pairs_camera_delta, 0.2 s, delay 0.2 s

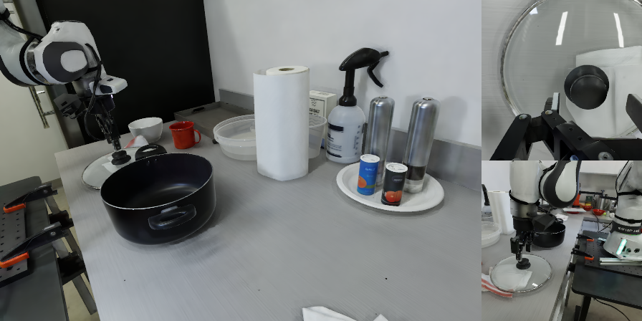R -386 -46 856, 10 85 51, -61 -36 71, 72. Camera 396, -9 -89 -44

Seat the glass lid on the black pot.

position x=+6 y=+34 z=+23 rotation rx=-0.2 ry=+0.0 rz=+0.2
